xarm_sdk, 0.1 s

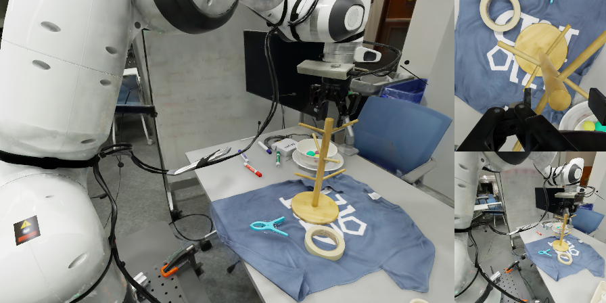R 685 88 342, -3 0 -100, -9 100 0, 65. Camera 89 -321 637, 44 75 -50, 84 -53 -5
arm.set_servo_cartesian([685.1, 87.6, 342.3, -180.0, -1.5, -175.0])
arm.set_gripper_position(621)

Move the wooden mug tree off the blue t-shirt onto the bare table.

arm.set_servo_cartesian([681.9, 83.5, 333.7, -180.0, -0.3, -175.1])
arm.set_gripper_position(622)
